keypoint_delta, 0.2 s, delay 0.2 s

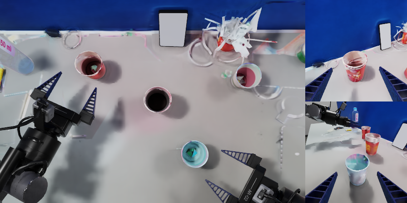R 162 756 -92, -85 21 48, 49 0 87, 87. L -209 741 131, 40 21 89, 91 0 -41, 103. Camera 857, -1 99 11, 100 1 0

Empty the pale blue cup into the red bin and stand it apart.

R463535522502501504497500496 L500500500500500500500500500
